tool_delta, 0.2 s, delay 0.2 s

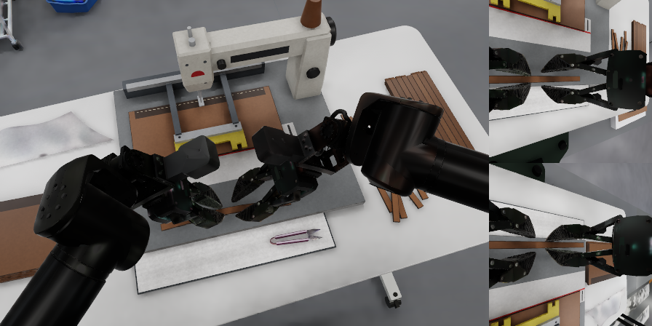R -10 742 301, -66 73 -16, -23 0 97, 27. L -50 738 291, 52 84 12, 23 0 -97, 13. Camera 834, 0 88 47, 100 0 0

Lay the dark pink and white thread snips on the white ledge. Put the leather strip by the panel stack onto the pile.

R499499504500501500480 L500501500500500500494
